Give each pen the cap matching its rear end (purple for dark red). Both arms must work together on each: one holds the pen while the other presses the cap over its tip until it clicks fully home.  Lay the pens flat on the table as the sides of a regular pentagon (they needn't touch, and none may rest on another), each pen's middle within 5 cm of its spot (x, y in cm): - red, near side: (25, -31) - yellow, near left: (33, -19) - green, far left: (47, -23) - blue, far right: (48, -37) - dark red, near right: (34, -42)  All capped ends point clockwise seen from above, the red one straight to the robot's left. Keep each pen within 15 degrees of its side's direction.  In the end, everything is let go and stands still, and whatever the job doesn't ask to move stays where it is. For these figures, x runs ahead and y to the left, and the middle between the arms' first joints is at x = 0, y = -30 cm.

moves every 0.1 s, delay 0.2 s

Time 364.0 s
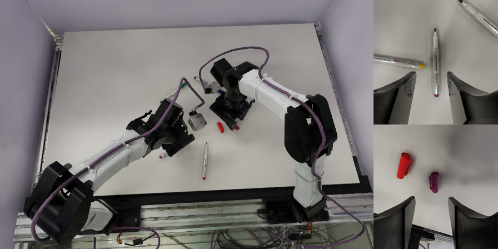C569 R549713338500600492569505572047 L496708317543586527549502413048

R501497501505500498500 L498515495
R501496500505500498500 L498513496
R501495500504500498500 L499508497
R501495500504500498500
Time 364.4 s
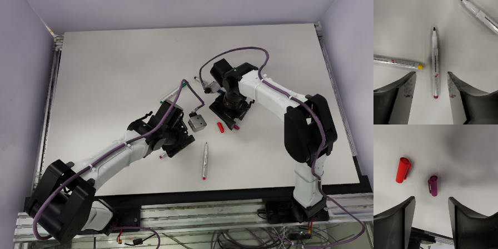C569 R548714338500600494570505571047 L496710316543587526549502413048

R501495500504500499500
R501494501504500500500
R501493502503500501500
R500494503
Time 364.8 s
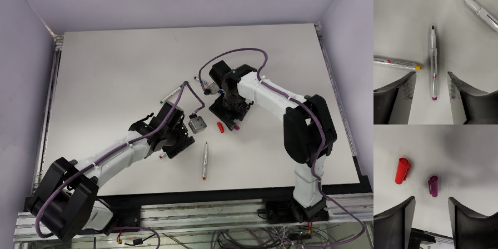C569 R549714338502600495570502572047 L496712316542587526550502413048

R499498502
hold
hold
hold
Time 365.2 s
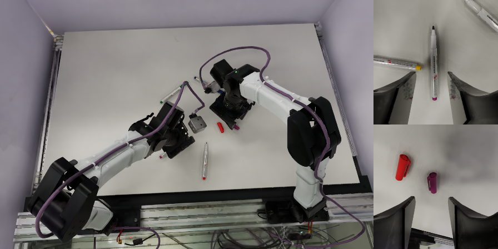C569 R549712338501600498570501572047 L496712316542587526550502413048

R500508500499500500488 L501506500500500500488
R499515501499500500488 L503513499500500500488
R500521501499500500491 L504518500500499500491
R501526499 L504521500
R501526497 L503517502
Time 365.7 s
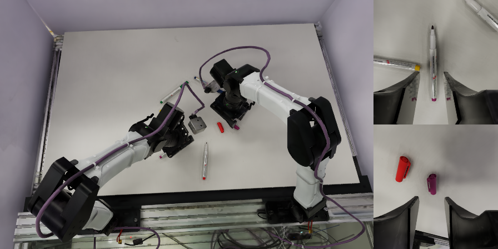C569 R548713339500600500570501572036 L496714315542587525550501413037

R501524497497500498500 L503512504
R501521497497500498500 L504506505
R502518497497500498500 L503503505
R503516495497500498500 L502503503
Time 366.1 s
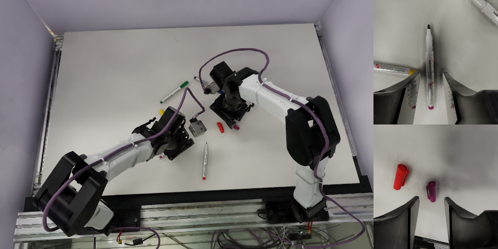C569 R548716340499600500570500572036 L496718315541587525550501414037

R503514495496500498500 L501503502
R503514495496500498500 L501503501
R503513495496500498500 L500503501
R503512495497500498500 L500503500
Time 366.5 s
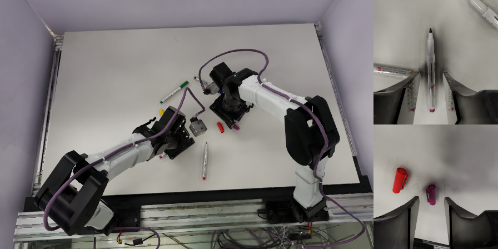C569 R548717340499600501570500572036 L497718315542587526550502414037

R502508496
R501503498
hold
hold
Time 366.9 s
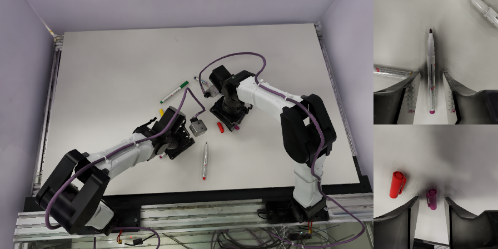C569 R549720338501600498570501572036 L497719315542587526551502414037

hold
R499499501500500500464 L500500500500500500464
R499499501500500500464 L500500500500501500464
R499499501500500500476 L500500500500500500474
R499499501500500500487 L500500500500500500492
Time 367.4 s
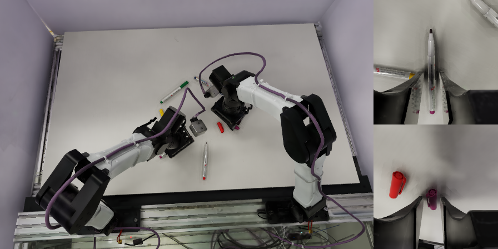C569 R549720338501600498570501572019 L497719316542587526551502414018

R499499501500500500487 L500500500500501500492
R499499501500500500487 L500500500500501500492
R499496501 L500496500
R499492501 L500492500
R499478502 L500479500
R499465501 L500465500
R499458499500502501490 L502455499499500498492
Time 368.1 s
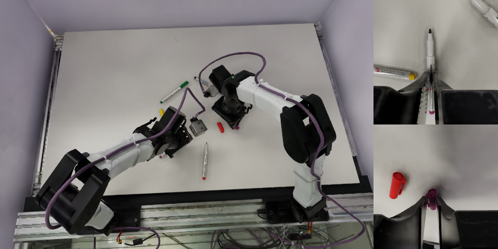C569 R548720339501600498570501572014 L497719315541587526551502414009

R500455497500504503490 L505448500499499496492
R500462492500514508490 L514455492490494489492
R498466491500523515490 L520465483480490484492
R494470490501534522490 L528473473469486476492
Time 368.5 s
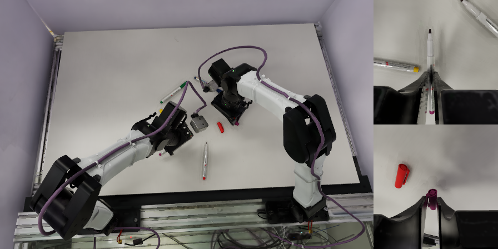C569 R547713340501600498571501570014 L498711316542587526551501414009

R493475489501543527490 L535474468462483471492
R489480490502548531490 L539474469459481469492
R483481494503549533490 L542474471459481468492
R479479499505550535490 L539478480466485473492
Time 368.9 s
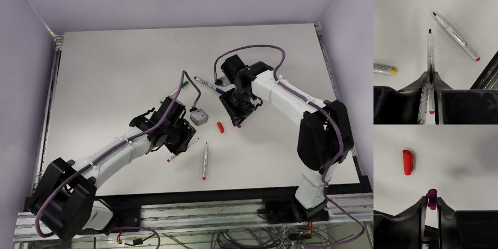C569 R549708336487599498588513546014 L505705310556582512559471424009

R477477504506550536490 L532482487473488478492
R477477506506551536490 L526484499483493485492
R477475508507551536490 L521486507490496489492
R478474510507549535490 L516488508495499492492
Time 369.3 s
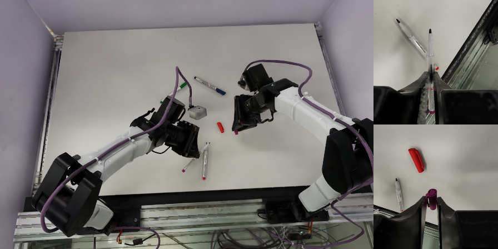C569 R548707329463592512592538495014 L515701305573568499558437449009

R479473512508547534490 L513487509498500494492
R480473513508537529490 L511483509500500494492
R480475511508528523490 L510483508501501494492
R480477509508517516490 L508485506501501494492
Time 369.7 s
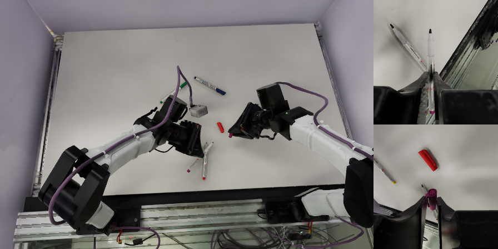C569 R545706326452583530573556461013 L517703305575567497558433453009

R482481504507510510490 L507486505501501495492
R488485503506506507490 L507487505501501495492
R492488502506504504490 L506487505501501495492
R496490503506503503490 L506488504501501496492
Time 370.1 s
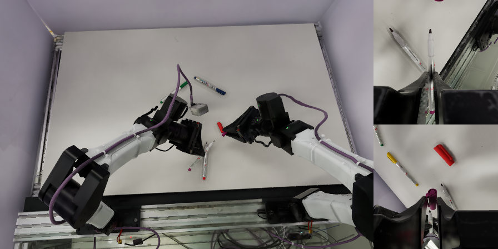C569 R539703326448575540557566450013 L518701306575566498557433453009

R498491503506502503490 L504491503500501497492
R499490503506501503490 L501495502
R500490503506501503490 L499498501
R500490503506500503490 L498501500
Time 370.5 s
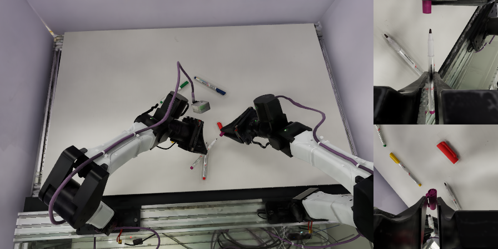C569 R538703325448575541555566449013 L520698307578563498554431452009

R500490503506500503490 L498502500
R499491503505500502490 L498502499
R499494503504500501490 L498502499
R500497502 L498502499
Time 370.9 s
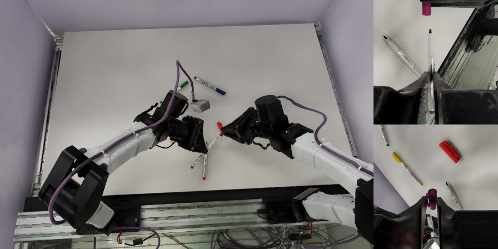C569 R538702325447573543554568450013 L520698307578562498554431452009

L499502499
L499502499
L499502499
hold
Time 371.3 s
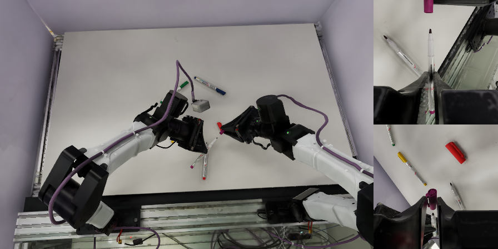C569 R537700326447571545553570452013 L520698307578562497554431452009

hold
hold
hold
hold
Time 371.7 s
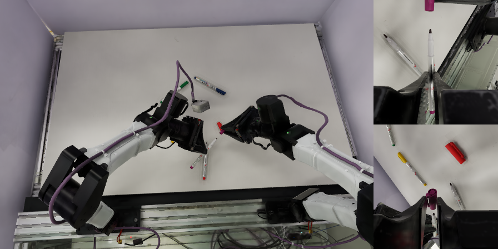C569 R538700326447571545553570452013 L520698307578563497554430453009

L499500501
R498501497
R495501494
R493501492
R491501491
R494500494
R497501497
hold
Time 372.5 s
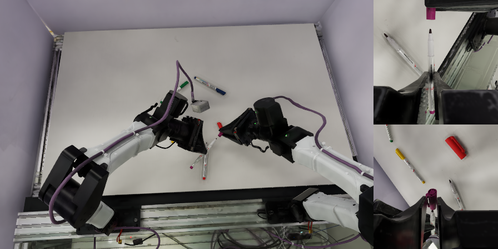C569 R536700324447572545555570454013 L519698307578563497554430453009

hold
hold
hold
hold
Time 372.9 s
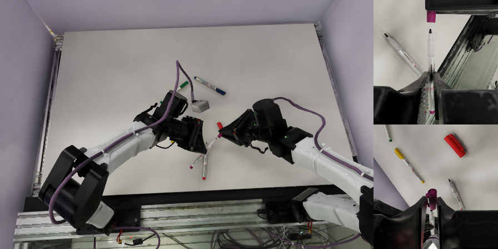C569 R536701323447572545555570453013 L519698307578563497554430453009

hold
hold
hold
hold
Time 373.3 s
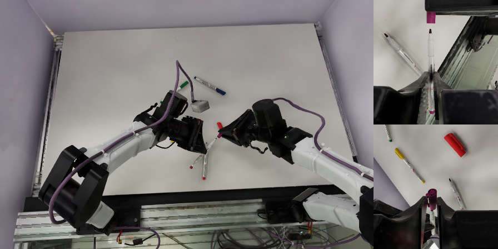C569 R535701323447572545554569452013 L519698307578563497554430453009

R498499500
R497499498
R494500495
R493500493
R490499490
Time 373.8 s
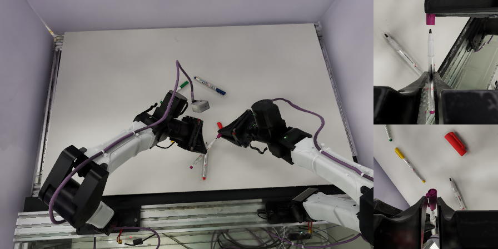C569 R535701323447572545554569452013 L519698307578563497554431453009

R489500487
R488500485
R487500485
R486500480497497502490 L507493513507498497492
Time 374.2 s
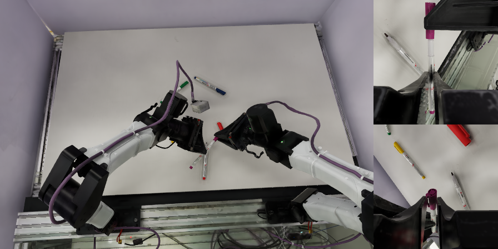C569 R531700319446571545554570453013 L519698307578563497554431452009

R484500474494491504490 L512486526513496494492
R481499465490485507490 L518476540520494490492
R475498452486479510490 L523467554527492487492
R472496445484476511490 L527459561531491484492
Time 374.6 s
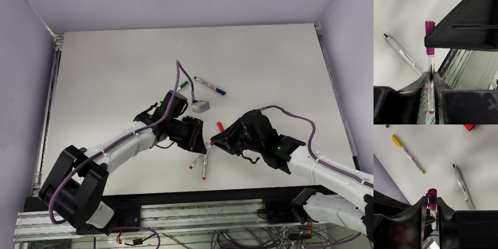C569 R529700316446571545553570453013 L519698307578563497554431451009

R469495437482473513490 L530451569535490482492
R471495438482473512490 L529452568534490482492
R471495439482474512490 L529452567534490482492
R471495439482474512490 L529452567534490482492
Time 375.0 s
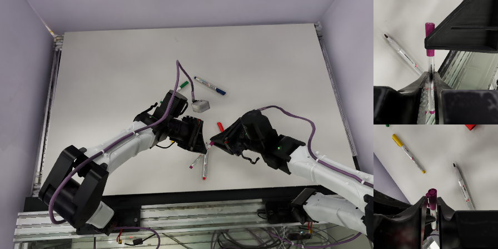C569 R528700316446571545553570453013 L519698307578563497554431452009

R471496439482474512490 L529452567534490482492
R478497454486480509490 L523465552526493486492
R484500469490487506490 L517477536518495490492
R492500483495493503490 L510487521510497494492
R500501497498499500490 L503497505502499498492
R503501501499500499490 L500499501501499499492
R506502505500501499490 L497501496500499500492
R507501505 L496501496
R507501505 L495501495
R506501504 L495501495
R505501504 L495501494
R505502503 L494501494
R505502503 L494502494
R505502503 L494502494
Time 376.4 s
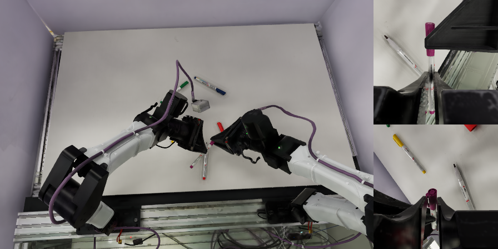C569 R529700316446571545553571453013 L520698307578562497554431452009

R505502503 L494502494
R504502503 L494502494
R504502503 L494502494
R505503504500502498490 L495502495
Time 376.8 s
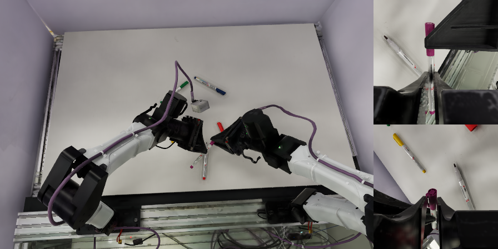C569 R528700316444570544553571454013 L519698307579561498553430452009

R505503504500503498490 L496503496
R506503504500503497490 L496503496
R506504504499503497490 L496503496
R506504503499503497490 L497503496
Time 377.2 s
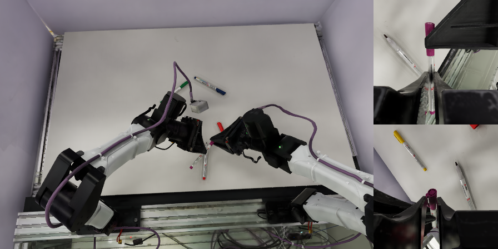C569 R528699316443570543553571454013 L519698307579561499553431451009

R505504503499503497490 L497503496
R505504503499503497490 L497503496
R505504503499503497490 L497503496
R505504503500503497490 L497503496
R505504503500503497490 L497503496
R505504503499503497490 L497503496
R505504503499503497490 L497503496
R503504501499503497490 L499503499498501502540
R500504498500503497490 L502503502498501502540
R500503498500503497490 L502503502498500502535
R492500492 L507499507
R490499490498497502490 L508495511502500498500
R488498489498496503490 L508492513502500497500
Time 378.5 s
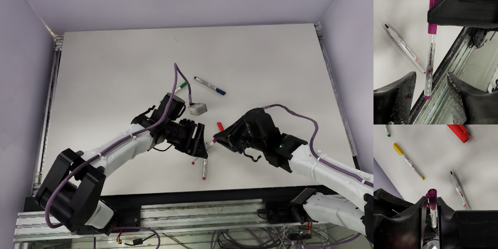C569 R532701319450572548553570452013 L517699305576564496556431454049

R487497488498495503490 L503483519503500497500
R487497488498495503490 L499474524503500496500
R489497489499493501490 L494468527504500495500
R492497493500493499490 L490466524503499494500
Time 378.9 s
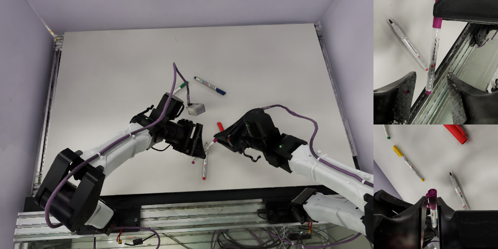C569 R531701318450572548553569451013 L514699306575566496558432455049

R497495498504485489490 L474467515503496494500
R500493501508477481490 L461465509503492494500
R502489504512465471490 L448462507504488494500
R505490504514457465490 L440466502503486495500
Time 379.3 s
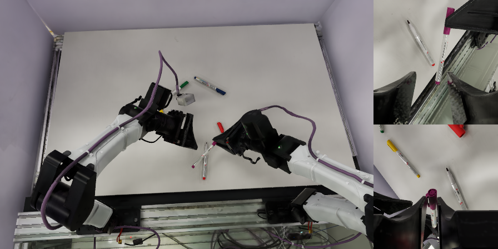C569 R531702317451575545559566454013 L506694311575567501561432458049

R511496502513450460490 L453476499501490495500
R515502500512446457490 L467484498499494496500
R519505499510443456490 L488490497499499496500
R521505498509441456490 L501493498499502495500
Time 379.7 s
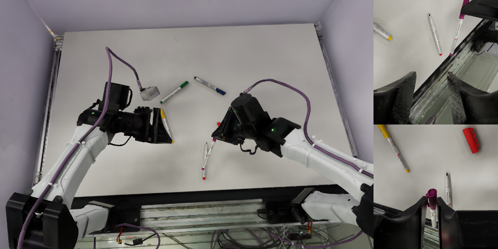C569 R530697321459583538588546494013 L485684312573565519568433468049

R522504499507439458490 L507493501501503495500
R522503500505438460490 L508492504502503495500
R523504501502437462490 L508491506503502495500
R522504502500436463490 L508491506503502495500
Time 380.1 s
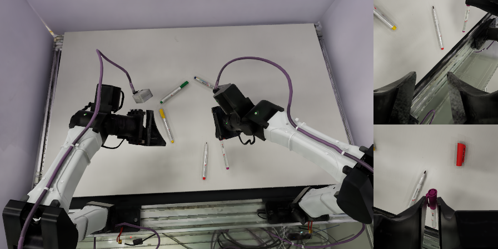C569 R533698322475593528588511546013 L483685310573566516568433470049

R522504502497434465490 L507492507503501495500
R521503503495433466490 L506493508503501496500
R520504504491432468490 L505494508503501497500
R520504505489432470490 L503496507
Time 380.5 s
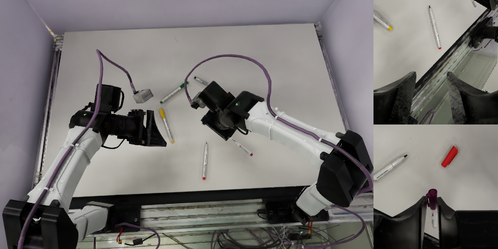C569 R536700324492598518548488587013 L485684310576564515565431468049

R519505505486431472490 L502497506
R519506505483430473490 L501499504
R517506504480430474490 L500501502
R515508505477430476490 L500502500
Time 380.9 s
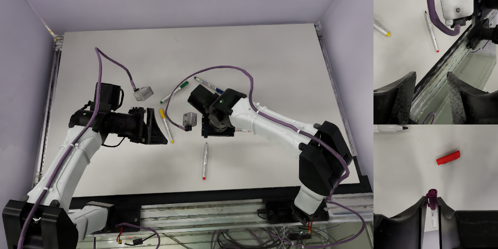C569 R539703327509599510487491599013 L485682312577562517563431466049

R515509504474430477490
R515511504471431478490
R514513503472437481490
R513515502472444483490
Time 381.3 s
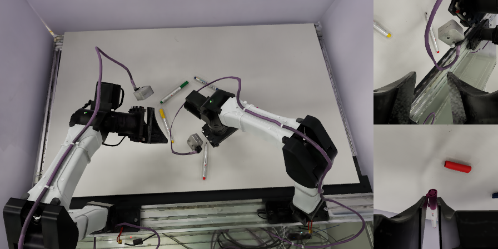C569 R542708329526596503432516572013 L485683312577562517563430466049

R511518500478459488490
R510520498483472490490
R509521496488483493490
R510523495492490494490
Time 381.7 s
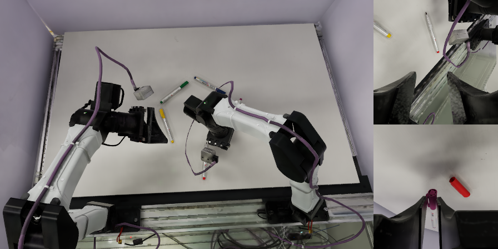C569 R542713330537593500412534533013 L485683312577562517563430466049

R510520495494494495490
R510516495495496496490
R508510496496497496490
R509506496496498496490
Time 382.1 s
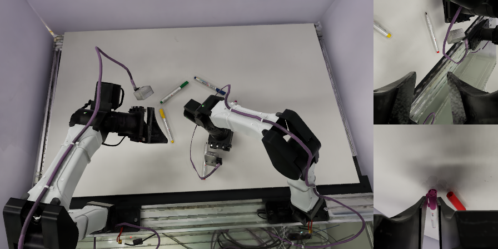C569 R542718330538592500411537526013 L485683312577562517563430466049

R509504495495498496514
R510503494495498496514
R510501494495498495513
R510500494495499496500
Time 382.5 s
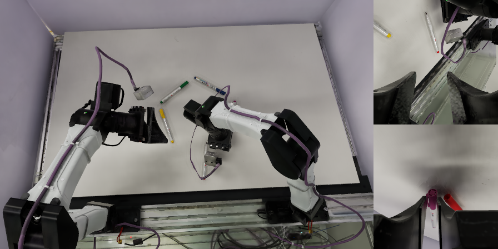C569 R542719330538593501410536526025 L485683312577562517563430466049

R510500494495499496500
R510500494495499496500
R510500494495499496500
R510500494495499496500
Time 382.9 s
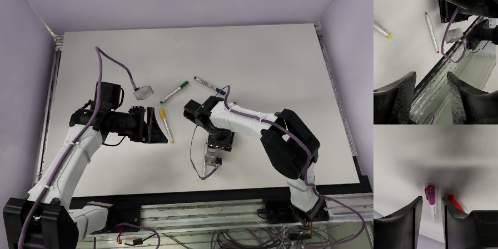C569 R542719330538593501410537525026 L485683312577562517563430466049

R510500494495499496500
R509500494496499496500
R507500494497500497500
R504501495498500498500
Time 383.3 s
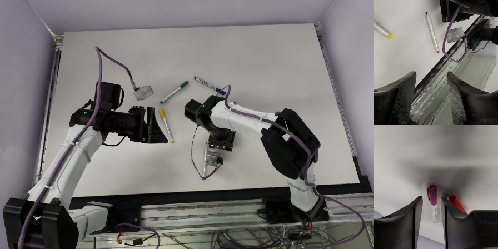C569 R543719330539592499411538524026 L485683312577562517564431466049

R502501497
R501501498
hold
hold
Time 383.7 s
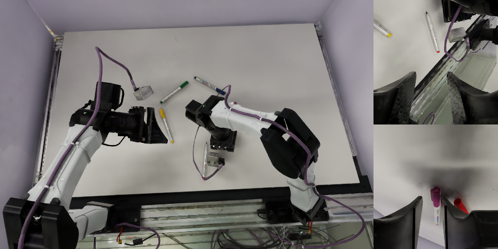C569 R545719329541591497412541523026 L485683312576562517564431467049

hold
R498497500
R497493501
R494481501
R490469502
R486462505502503501500
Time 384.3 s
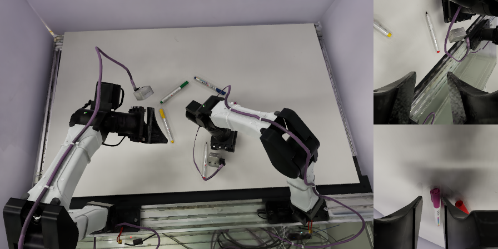C569 R546719328543590496412542522026 L485683312576562517564431467049

R485460506503505502500
R491470505505516501521
R498481503506527501521
R503490504509540501516
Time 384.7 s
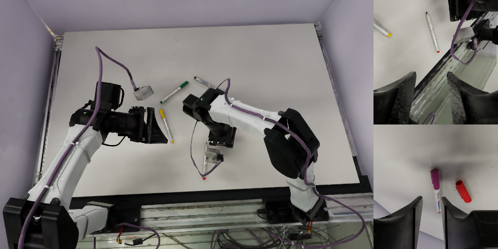C569 R543711330542591497412541525029 L485683312576562517564431467049

R505496506510549502500
R507496509512556502500
R506495510514559503500
R504495508514560503500
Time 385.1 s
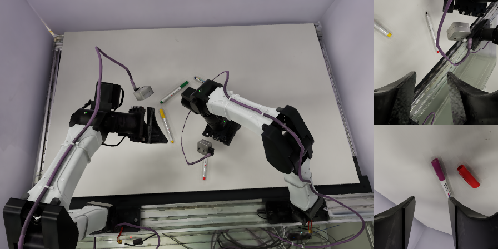C569 R545708334541591489429539558047 L485683312576562517564431467049

R502495507514560503500
R501495507514560503500
R500496509514560504500 L501501500500499501500
R499496509515561504500 L510507498498498507500
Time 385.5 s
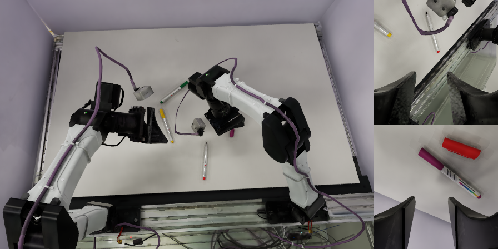C569 R549708338532593482469528591047 L485683312576562517564431467049

R498497511515561504500 L518514496497497514500
R496498514516561504500 L537526491494496527500
R493499517517560505500 L549536492493493537500
R492499520519560505500 L558546494492489546500
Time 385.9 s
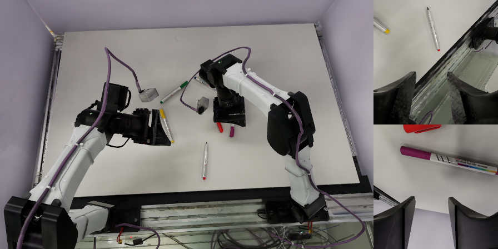C569 R554707339523595477522518596047 L491685308570570512570436469049

R491498523520560505500 L557553495491484552500
R491497524520561505500 L547553497492481552500
R492495523521561506500 L538549496494481551500
R493492523521559506500 L516540496496483540500
